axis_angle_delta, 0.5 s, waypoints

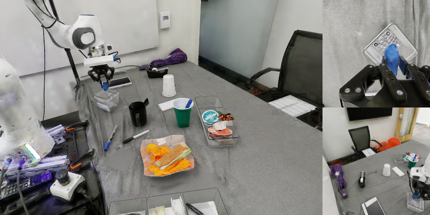R 352 246 144, 0 -1 -100, -97 23 0, 28. Camera 242 -737 606, 33 76 -56, 90 -44 -6

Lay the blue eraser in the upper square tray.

position: -0.5 0.2 -2.2; rotation: 0.53 0.51 0.68 0.5; gripper: 0.0
